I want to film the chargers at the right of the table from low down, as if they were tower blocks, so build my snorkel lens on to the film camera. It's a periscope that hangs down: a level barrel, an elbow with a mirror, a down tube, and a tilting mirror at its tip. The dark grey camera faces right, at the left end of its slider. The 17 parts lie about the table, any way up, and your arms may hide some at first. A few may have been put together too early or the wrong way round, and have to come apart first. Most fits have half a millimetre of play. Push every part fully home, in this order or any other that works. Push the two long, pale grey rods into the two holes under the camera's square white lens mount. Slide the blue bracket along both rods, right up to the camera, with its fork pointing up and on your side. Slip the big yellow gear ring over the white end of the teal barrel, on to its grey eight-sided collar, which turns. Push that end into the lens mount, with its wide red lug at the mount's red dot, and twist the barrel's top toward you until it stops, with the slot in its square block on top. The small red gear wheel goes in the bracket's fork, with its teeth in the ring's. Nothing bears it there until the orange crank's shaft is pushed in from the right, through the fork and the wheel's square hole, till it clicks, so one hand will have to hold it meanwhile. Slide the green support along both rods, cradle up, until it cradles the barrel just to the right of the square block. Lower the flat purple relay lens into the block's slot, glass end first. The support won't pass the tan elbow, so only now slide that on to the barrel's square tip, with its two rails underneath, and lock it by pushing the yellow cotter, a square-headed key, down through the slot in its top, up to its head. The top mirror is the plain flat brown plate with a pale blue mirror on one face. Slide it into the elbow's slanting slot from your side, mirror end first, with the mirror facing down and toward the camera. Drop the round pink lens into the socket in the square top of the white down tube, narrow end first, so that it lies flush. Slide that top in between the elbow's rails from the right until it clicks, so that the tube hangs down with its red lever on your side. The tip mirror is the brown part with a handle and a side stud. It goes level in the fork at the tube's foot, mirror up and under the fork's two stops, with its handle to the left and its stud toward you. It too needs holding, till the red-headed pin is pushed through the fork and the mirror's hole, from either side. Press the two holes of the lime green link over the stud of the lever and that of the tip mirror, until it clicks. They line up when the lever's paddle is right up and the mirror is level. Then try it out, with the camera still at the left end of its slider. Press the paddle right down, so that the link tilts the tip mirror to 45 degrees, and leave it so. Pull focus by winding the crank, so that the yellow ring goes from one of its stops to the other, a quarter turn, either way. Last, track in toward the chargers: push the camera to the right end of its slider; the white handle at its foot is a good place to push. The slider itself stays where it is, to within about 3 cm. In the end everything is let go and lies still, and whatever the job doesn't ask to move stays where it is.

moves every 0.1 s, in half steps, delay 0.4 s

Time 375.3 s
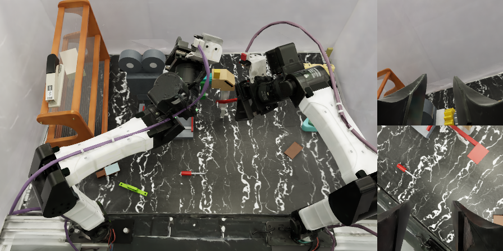C559 R532675365448578535578527557055 L494622387509474596592539502034

R449520494517490506500 L494494499
R447520496519490506500
R436532485519486506500
R446522488515490506500
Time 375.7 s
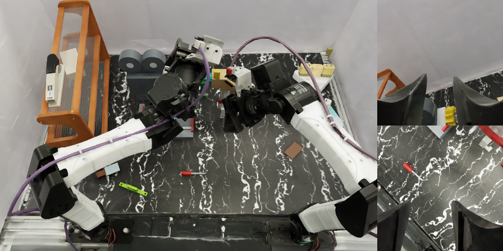C559 R523680359443575533572525565055 L494623386511475596591540501034

R447520496515490508500
R444520500517490508500
R433532492517484508500
R445528492515486506500
